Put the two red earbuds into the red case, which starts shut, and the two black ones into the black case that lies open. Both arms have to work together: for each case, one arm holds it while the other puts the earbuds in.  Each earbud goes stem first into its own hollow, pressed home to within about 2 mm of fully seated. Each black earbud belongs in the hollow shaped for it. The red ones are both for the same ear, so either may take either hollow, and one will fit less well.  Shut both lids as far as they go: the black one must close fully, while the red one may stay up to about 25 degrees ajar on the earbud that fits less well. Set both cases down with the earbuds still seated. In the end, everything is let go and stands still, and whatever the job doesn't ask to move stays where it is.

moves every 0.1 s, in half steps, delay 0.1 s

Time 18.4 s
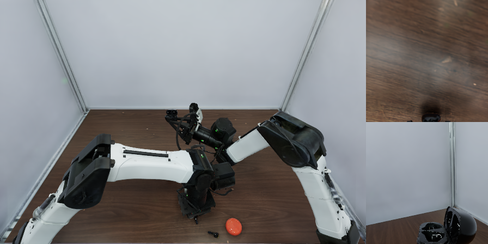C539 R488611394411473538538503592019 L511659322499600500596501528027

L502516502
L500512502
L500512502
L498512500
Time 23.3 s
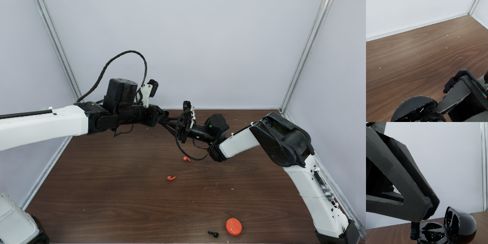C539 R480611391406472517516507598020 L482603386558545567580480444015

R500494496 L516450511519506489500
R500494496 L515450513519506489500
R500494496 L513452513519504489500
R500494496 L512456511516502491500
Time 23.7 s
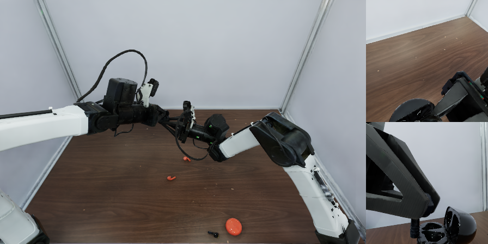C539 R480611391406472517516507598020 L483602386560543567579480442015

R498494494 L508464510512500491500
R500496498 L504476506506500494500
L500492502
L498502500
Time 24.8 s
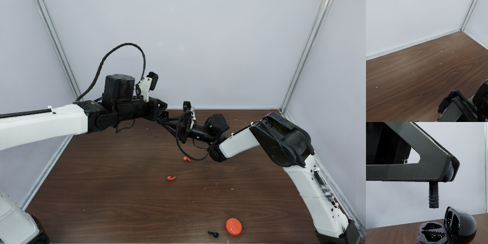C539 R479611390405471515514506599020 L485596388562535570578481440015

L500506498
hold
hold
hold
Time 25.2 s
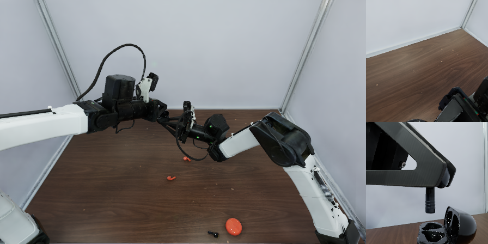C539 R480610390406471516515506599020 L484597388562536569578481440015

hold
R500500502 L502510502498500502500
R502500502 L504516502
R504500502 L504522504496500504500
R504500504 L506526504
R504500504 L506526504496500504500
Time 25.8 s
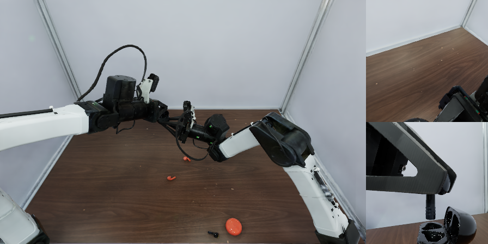C539 R480610390406471516515506599020 L485598388562538569578481440015

L506524504
L504518504
L504516502498500502500
L504514502
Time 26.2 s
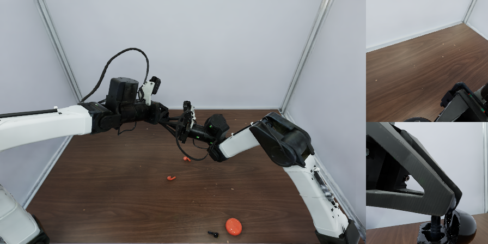C539 R480610390406471516515506599020 L485601388562540568578481440015

L502512502
L502510502
L502510502
L502510502
L502510502
L502508502
L502508500
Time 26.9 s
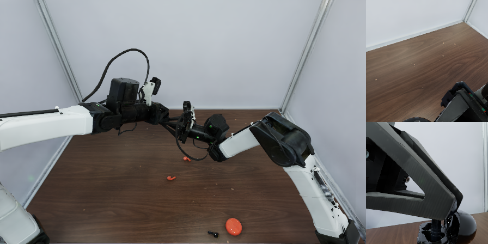C539 R480611390406471516515507599020 L485601389561540568578481441015

R500496498 L502506500
R500496498 L500506500
R500496498 L500506498
R500496498 L500506498
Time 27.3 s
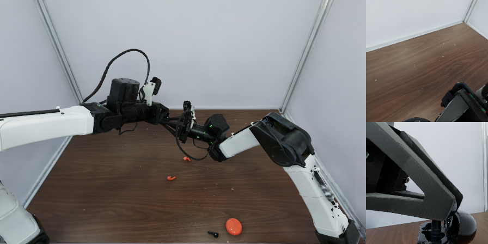C539 R480611391406472516515507599020 L486602389562540568578481440015

R498496498 L500506498
R498496498 L500506498
R500496498 L500506498
R500496498 L500506498
R500496498 L500506498
R498498496 L498500498
R498498496 L496494500500500500500
R496500496 L494488500502500498500
L496488500
R498500496 L494484500
R498500496500500500490 L492482500
L492482500
L494482500
L494482500
L494482500
L494482500
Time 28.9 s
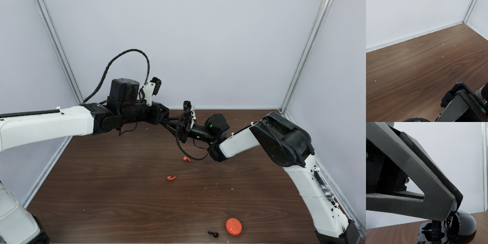C539 R480611391406472517515507599020 L486602389562539568578481440015

L494482500
L494484500
L494484500
L496484500
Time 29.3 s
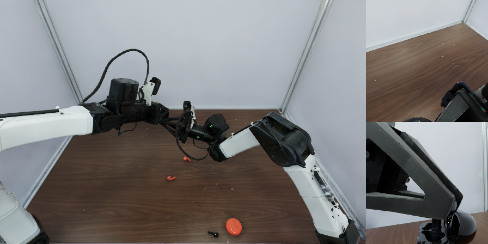C539 R480611391406472516515507599020 L485601389562539568578481440015

L498484500
L500484502
L502486502
R502502504 L502488502
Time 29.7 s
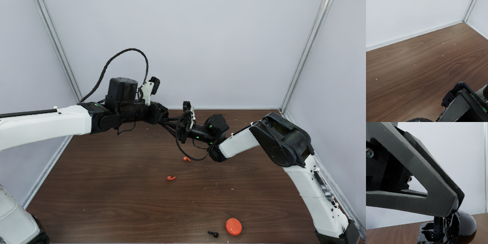C539 R479611390406471516514506599020 L485601389562540568578481440015

R502504504 L502488502
R502504504 L502490502
R502504504 L502490502
R502504502 L502492502
R502504502 L502496502
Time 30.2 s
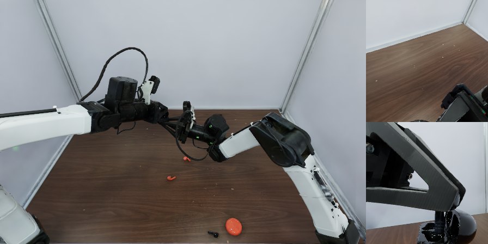C539 R479610390406471515514506599020 L485600389562539568578481440015

hold
hold
hold
hold
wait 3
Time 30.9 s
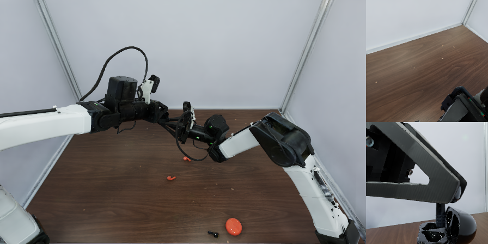C539 R479611390405471516514507599020 L485599389562538568578481440015

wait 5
R504498506 L504502496
R510500510500502500490 L506500494
R508500508 L506500494
R508498508 L502502498
R508498508
R506498508 L504502498
R506498508 L504502498
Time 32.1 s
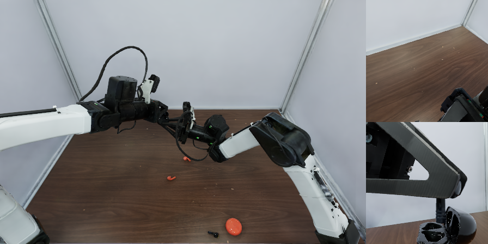C539 R479611390405472516514507599020 L485599389562538569578481440015

R506498506 L502504498
R506498506 L502504500
R504498504 L500504500
L502508502498502500500
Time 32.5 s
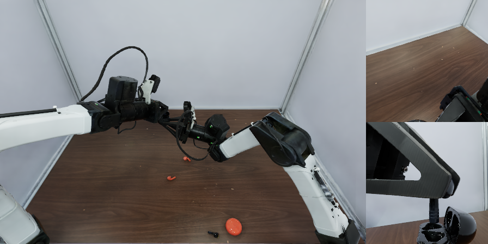C539 R480611391405472517515507599020 L485599389562538569578481440015

L502512502
L504518504496502502500
L504524506
L504524506
L504526506496500504500
L504530506494500504500
L504530506494500504500
L504526506494500504500
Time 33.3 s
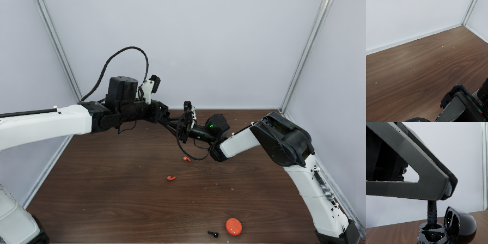C539 R480611391405472517515507599020 L485600389562538569578481440015

L504524506
L504522504
L502520504
L500514502
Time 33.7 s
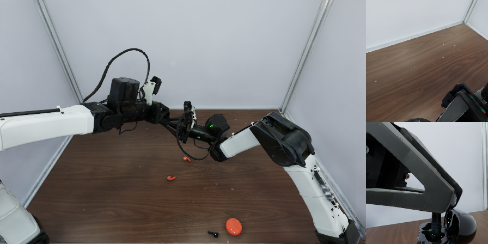C539 R480611391405472517515507599020 L486601389562539568578481440015

L500506500
L500504500
L500504500
L498506500
L498506498
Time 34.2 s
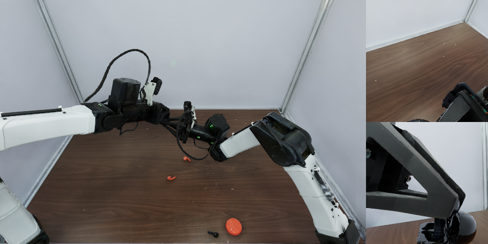C539 R480612391405472517515507599020 L486602390561540568578481441015

L500506498
L500506498
L498506498
L498506498
L500506498
L498500500500500500500
R498498498 L494494502
R498500496 L492488504502498498500
R498500496 L494486502
L494484500
L492484500
L494484500
L494484500
L494484500
L494484500
L494484500
L494484500
L494484500
L494486500
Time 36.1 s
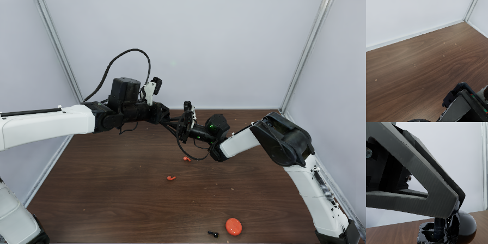C539 R480611391405472516515507599020 L486602390561541568578481441015

L498488500
R498506502 L500490500
R498508502 L502492500
R498508502 L502492502
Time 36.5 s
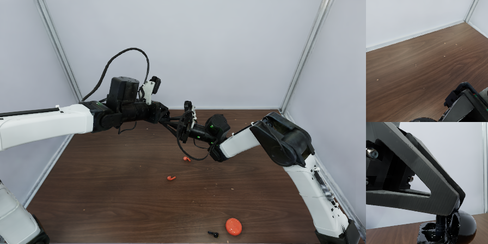C539 R480611391406471516515506599020 L485601390561540568579481441015

R500508502 L502492500
R500508502 L502492502
R500506502 L502492500
R500504504 L502494502
R500504502 L502494502
R500504502 L502494502
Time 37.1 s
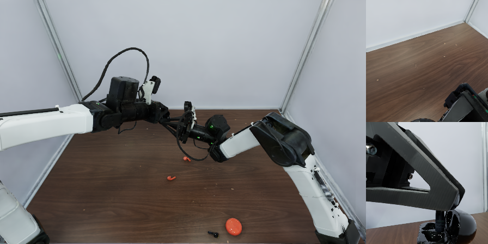C539 R480611391406471516515507599020 L485601390561540568579481441015

L502494502
L502494502
L502496500
L502496500
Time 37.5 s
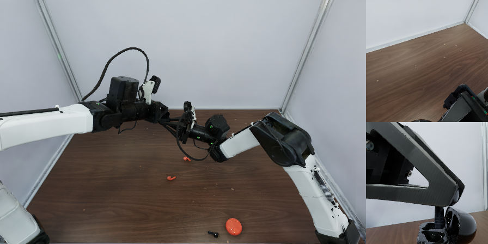C539 R480612391406472517515507599020 L485601390561540568578481441015

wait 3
R504500504 L506500494
R506500506 L510498490500504500500
R506500506 L510500490
R504500504 L508500492
R504500504 L506502494
R504500504 L504502494
R504500502 L506502494
R504500504 L504502496
R504500502 L504506496
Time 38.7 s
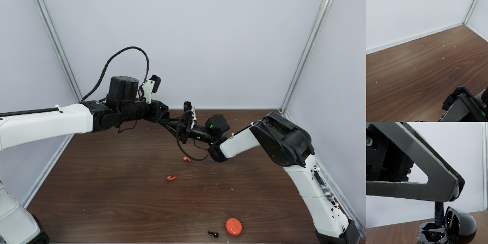C539 R480612391406472517515507599020 L485600390562539568578481441015

L504510498498500502500
L506516500
L506524500496500504500
L504524502
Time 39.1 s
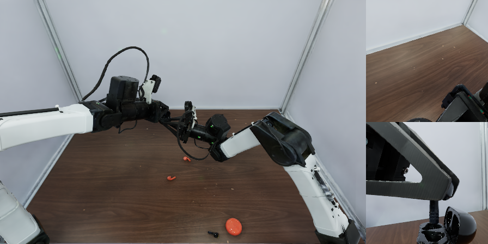C539 R481612391406472517516507599020 L486600390562539568578481440015

L504526502496500504500
L504530504494500506500
L504528504494500506500
L504528504494500506500
L504530502494500506500
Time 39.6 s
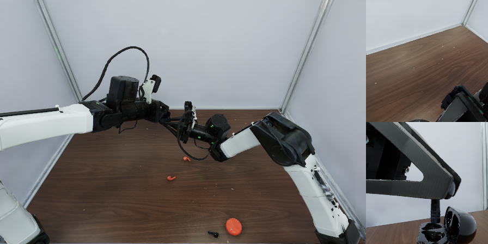C539 R481612391405472516515507599020 L486599390562538568578481440015

L504532502494500506500
L504534502494500506500
L504532502494500506500
L504530502494500506500
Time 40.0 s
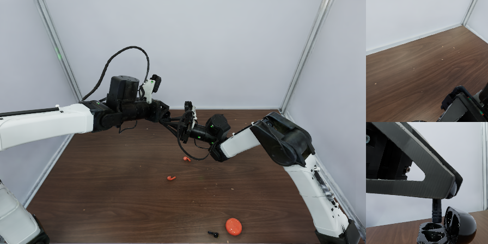C539 R481612391405472516515507599020 L486600390562539568578481440015

L502520500
L500510498
L498508498
L498508498
L498508498
L498508498
L498508498
L498508498
L498508498
L500508498
L498508498
L498508498
L498502500500500500500
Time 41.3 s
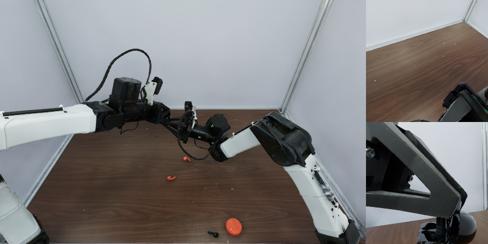C539 R481612391405472516515507599020 L486602390562541568578481440015

R498500498 L496496500
L496490502502498498500
R498500496 L494488502
L492484502
L492484502
L492486502
L492486502
L492486502
L492486502
L492486502
L492486502
L494486502
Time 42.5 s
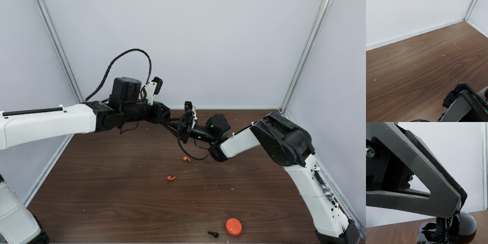C539 R481612391405472516515507599020 L486602390561541567578481441015

L496484500
L498484500
L498484500
L500486502
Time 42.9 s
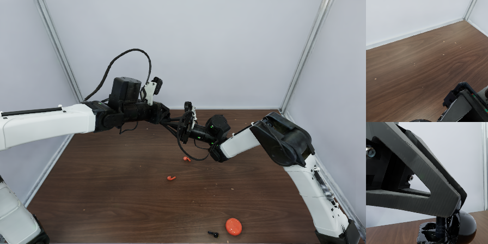C539 R481612391406472516515507599020 L486602390561542567578481441015

L500488502
L502490502
L502490502
L502490502
L500490502
L500490502
L502490502
L502492502
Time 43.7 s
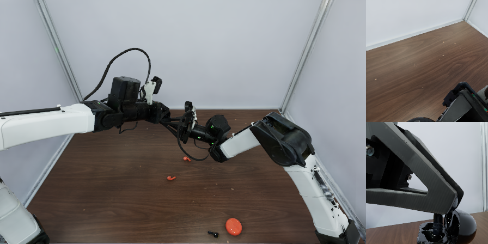C539 R481611391406471517515507599020 L486601390561541567578481441015

L502494502
L502494502
L502496502
hold
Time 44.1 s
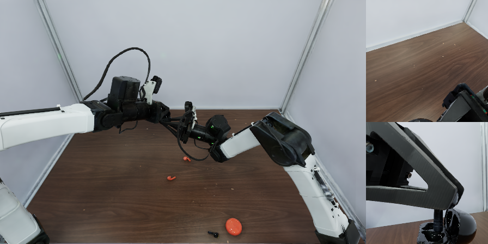C539 R481611391406471517515507599020 L486601390562540568578481440015

hold
hold
hold
hold
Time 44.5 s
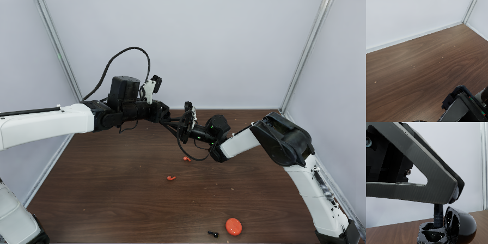C539 R481612391406472517516507599020 L486600390562540568578481440015

hold
R502498500 L502502498
R502498502 L506502494500502500500
R504498504 L508502492
R504498504 L508502494
R504498502 L506502494
R502498502 L506502494
R504498504 L504502496
R504498504 L504502496
